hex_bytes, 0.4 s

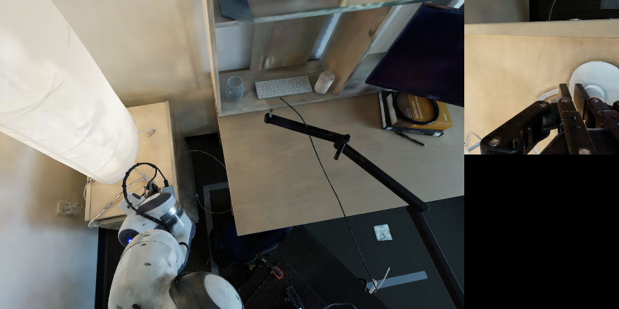R -309 936 210, -9 81 58, 11 59 -80, 12. Camera 981, 0 93 38, 100 0 0

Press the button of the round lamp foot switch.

7FC7276CA8078017F0342
